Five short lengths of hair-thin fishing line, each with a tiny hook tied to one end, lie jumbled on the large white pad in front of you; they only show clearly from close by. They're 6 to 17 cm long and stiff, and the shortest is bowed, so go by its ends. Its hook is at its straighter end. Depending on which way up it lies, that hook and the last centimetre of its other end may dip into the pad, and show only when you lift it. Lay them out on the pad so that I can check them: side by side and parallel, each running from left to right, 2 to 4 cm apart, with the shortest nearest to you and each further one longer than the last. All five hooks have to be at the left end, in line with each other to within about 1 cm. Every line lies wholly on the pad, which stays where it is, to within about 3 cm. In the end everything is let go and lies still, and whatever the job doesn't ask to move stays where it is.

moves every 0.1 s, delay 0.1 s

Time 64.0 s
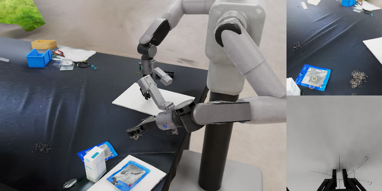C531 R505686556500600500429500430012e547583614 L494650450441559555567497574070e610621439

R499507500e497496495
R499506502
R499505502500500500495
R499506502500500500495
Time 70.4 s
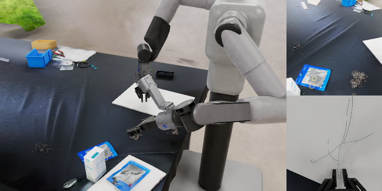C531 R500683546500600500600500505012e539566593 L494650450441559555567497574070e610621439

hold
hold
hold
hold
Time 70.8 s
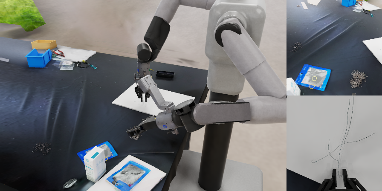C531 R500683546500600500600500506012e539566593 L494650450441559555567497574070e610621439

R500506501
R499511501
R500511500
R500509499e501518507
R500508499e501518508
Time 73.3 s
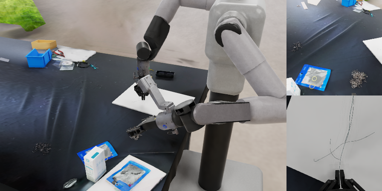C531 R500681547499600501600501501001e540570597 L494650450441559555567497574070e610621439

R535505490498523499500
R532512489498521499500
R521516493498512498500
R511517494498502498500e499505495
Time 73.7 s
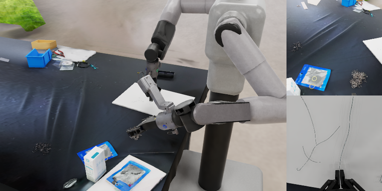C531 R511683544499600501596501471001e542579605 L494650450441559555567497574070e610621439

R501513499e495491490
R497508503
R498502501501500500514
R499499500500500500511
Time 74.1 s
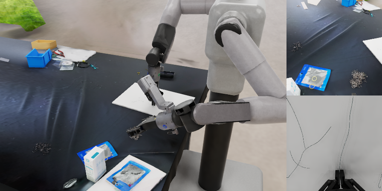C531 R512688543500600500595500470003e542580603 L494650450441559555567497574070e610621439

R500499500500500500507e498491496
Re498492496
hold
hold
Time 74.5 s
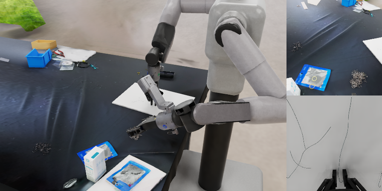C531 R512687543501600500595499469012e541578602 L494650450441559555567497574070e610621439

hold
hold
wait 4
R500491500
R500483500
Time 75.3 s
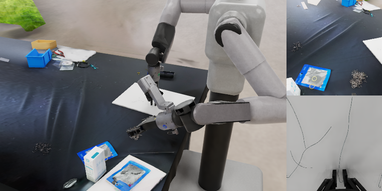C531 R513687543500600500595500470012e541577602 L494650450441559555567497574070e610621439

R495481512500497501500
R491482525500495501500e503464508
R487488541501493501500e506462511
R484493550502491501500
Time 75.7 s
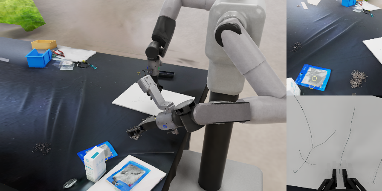C531 R511681548500600499597499476012e542569605 L494650450441559555567497574070e610621439

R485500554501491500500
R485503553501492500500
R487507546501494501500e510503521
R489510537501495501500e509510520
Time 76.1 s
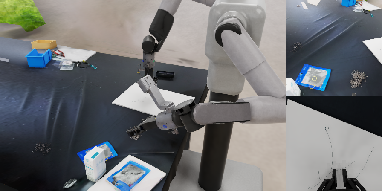C531 R506681568500600500600500491012e545561610 L494650450441559555567497574070e610621439

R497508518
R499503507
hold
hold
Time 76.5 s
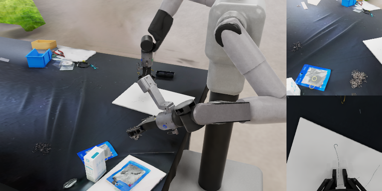C531 R504683575500600500600500494012e547563614 L494650450441559555567497574070e610621439

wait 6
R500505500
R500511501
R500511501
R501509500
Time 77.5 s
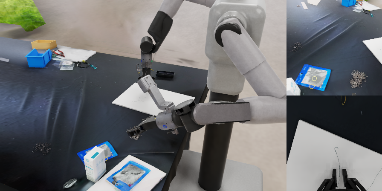C531 R504685575500600500600500493012e547565614 L494650450441559555567497574070e610621439

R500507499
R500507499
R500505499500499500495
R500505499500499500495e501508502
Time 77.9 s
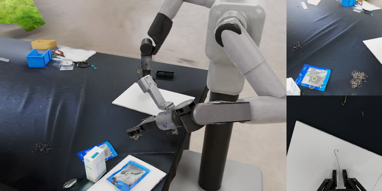C531 R504688575500600500600500493010e547567614 L494650450441559555567497574070e610621439

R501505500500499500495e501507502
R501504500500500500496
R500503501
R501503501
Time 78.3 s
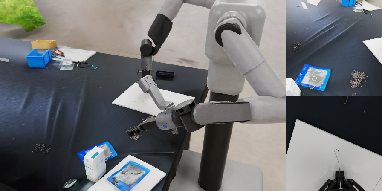C531 R504688575500600500600500494001e547567615 L494650450441559555567497574070e610621439

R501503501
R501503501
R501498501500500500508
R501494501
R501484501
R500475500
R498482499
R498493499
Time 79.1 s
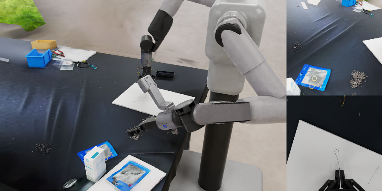C531 R504682576500600500600500494001e548564616 L494650450441559555567497574070e610621439

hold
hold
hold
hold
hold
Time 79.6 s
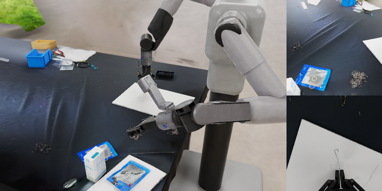C531 R504682576500600500600500494001e548563616 L494650450441559555567497574070e610621439

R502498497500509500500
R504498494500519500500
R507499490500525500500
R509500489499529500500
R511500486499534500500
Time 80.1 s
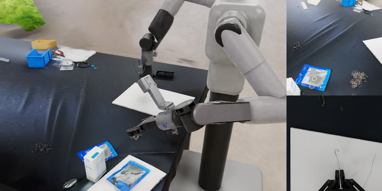C531 R505680574499600501593501464001e550568619 L494650450441559555567497574070e610621439

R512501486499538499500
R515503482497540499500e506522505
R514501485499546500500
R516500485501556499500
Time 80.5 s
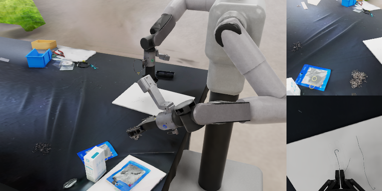C531 R508680568499600498568499427001e553579623 L494650450441559555567497574070e610621439

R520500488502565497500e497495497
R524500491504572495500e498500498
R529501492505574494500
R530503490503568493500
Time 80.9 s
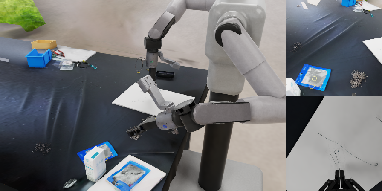C531 R510680561496600497504497400001e553579623 L494650450441559555567497574070e610621439

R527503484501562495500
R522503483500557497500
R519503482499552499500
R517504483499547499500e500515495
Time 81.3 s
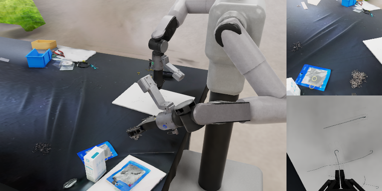C531 R518680556499600501426500433001e553585623 L494650450441559555567497574070e610621439

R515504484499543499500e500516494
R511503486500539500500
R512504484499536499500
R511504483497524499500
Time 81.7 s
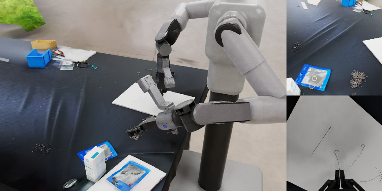C531 R523681552499600501400499491001e554592621 L494650450441559555567497574070e610621439

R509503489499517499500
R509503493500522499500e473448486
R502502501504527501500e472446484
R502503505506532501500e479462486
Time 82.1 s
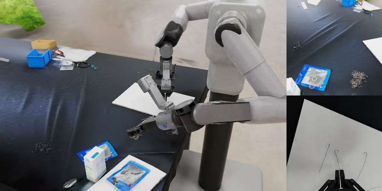C531 R527682544501600495401502512001e553593619 L494650450441559555567497574070e610621439

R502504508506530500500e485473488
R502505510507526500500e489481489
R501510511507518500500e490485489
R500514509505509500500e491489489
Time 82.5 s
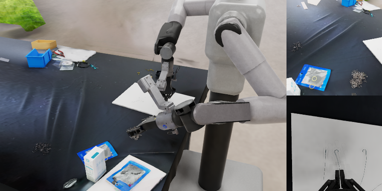C531 R528683544501600497407502537001e549586616 L494650450441559555567497574070e610621439

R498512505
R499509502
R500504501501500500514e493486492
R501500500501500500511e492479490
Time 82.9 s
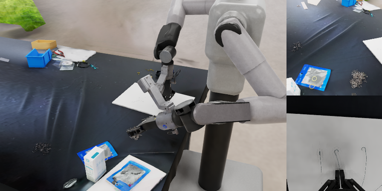C531 R528687545501600499409501541003e547583613 L494650450441559555567497574070e610621439

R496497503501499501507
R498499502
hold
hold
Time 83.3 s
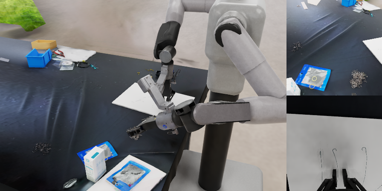C531 R527687545500600499409501541011e545579612 L494650450441559555567497574070e610621439

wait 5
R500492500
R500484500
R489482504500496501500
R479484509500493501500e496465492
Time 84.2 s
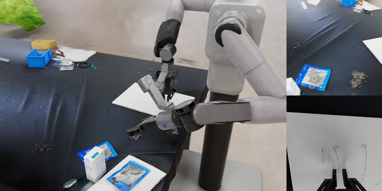C531 R528683546501600500408501539011e545575611 L494650450441559555567497574070e610621439

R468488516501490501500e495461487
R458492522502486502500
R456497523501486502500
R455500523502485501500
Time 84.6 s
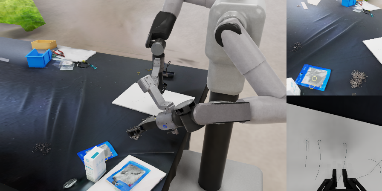C531 R516680551501600499403501522011e544565608 L494650450441559555567497574070e610621439

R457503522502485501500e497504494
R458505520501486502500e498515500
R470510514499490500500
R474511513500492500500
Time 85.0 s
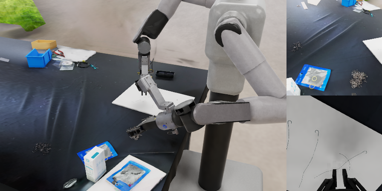C531 R499681559499600500400499500011e542564605 L494650450441559555567497574070e610621439

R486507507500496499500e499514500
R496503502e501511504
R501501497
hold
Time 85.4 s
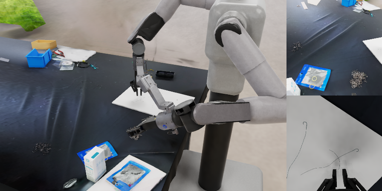C531 R494683561500600500400500494011e542568604 L494650450441559555567497574070e610621439

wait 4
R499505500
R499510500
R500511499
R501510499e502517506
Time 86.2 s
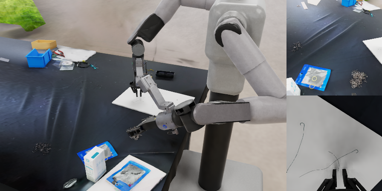C531 R494685561500600500400500495011e542570604 L494650450441559555567497574070e610621439

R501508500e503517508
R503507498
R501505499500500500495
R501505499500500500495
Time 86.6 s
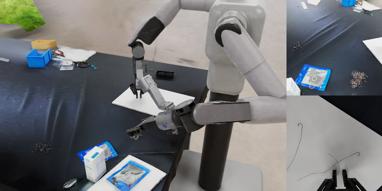C531 R493688561500600500400500495010e542575605 L494650450441559555567497574070e610621439

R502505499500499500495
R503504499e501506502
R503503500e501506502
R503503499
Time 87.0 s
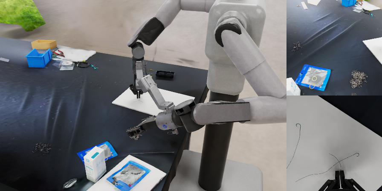C531 R493688561499600500400499494001e542576606 L494650450441559555567497574070e610621439

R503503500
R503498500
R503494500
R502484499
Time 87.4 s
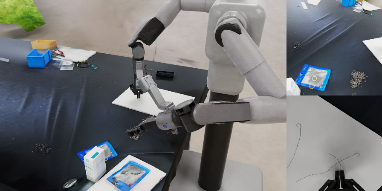C531 R494688561500600500400500494001e543576606 L494650450441559555567497574070e610621439

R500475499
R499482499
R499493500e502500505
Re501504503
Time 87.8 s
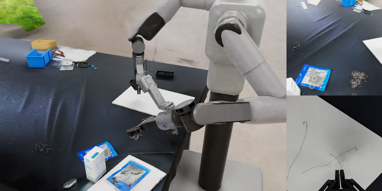C531 R494681561500600500400500494001e543572608 L494650450441559555567497574070e610621439

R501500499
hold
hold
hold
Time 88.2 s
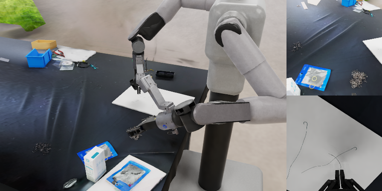C531 R494681561500600500400500494001e543572608 L494650450441559555567497574070e610621439

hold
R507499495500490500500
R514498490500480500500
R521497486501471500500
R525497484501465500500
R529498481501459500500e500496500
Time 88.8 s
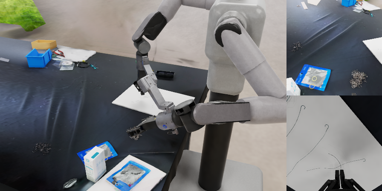C531 R500681557500600500407499462001e543569608 L494650450441559555567497574070e610621439

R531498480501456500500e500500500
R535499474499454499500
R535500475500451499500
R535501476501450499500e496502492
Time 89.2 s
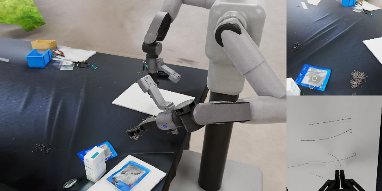C531 R513680548499600500451500413001e543567606 L494650450441559555567497574070e610621439

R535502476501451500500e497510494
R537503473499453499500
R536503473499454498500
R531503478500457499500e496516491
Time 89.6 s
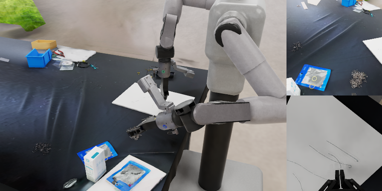C531 R526681538499600500522500402001e541569602 L494650450441559555567497574070e610621439

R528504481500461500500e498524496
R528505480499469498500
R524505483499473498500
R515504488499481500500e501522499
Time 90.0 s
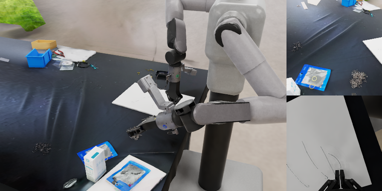C531 R536682531500600500569501427001e540574598 L494650450441559555567497574070e610621439

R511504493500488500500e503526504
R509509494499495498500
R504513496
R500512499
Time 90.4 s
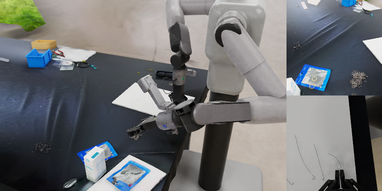C531 R540685529500600500579500439001e540581598 L494650450441559555567497574070e610621439

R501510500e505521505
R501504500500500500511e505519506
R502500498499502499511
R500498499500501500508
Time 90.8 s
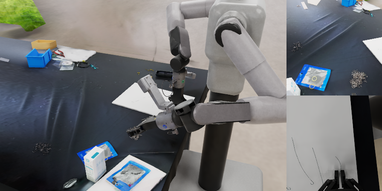C531 R540688529500600500579500439006e542587599 L494650450441559555567497574070e610621439

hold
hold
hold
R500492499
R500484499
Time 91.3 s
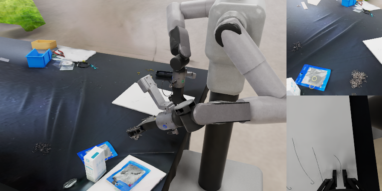C531 R540687529500600501579500439011e542586600 L494650450441559555567497574070e610621439

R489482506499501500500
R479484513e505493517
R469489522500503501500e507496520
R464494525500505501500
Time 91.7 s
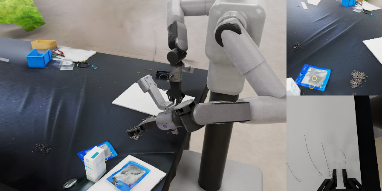C531 R536681532501600500579499439011e542583604 L494650450441559555567497574070e610621439

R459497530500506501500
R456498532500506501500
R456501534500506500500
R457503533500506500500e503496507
